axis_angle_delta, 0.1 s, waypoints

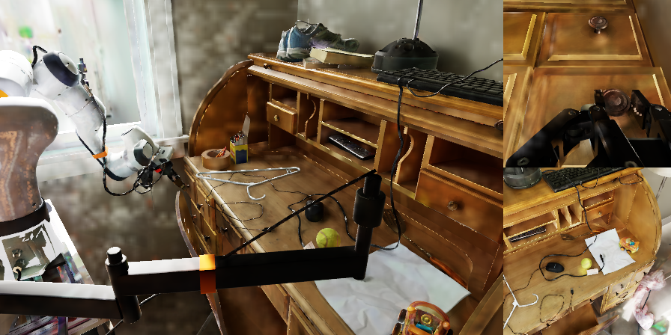R 592 360 67, 54 -11 -83, 21 98 0, 34. Camera 11 -854 751, 57 71 -41, 78 -62 0

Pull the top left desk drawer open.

position: -7.5 1.3 -0.6; rotation: -0.19 0.28 -0.94 0.4; gripper: 0.0
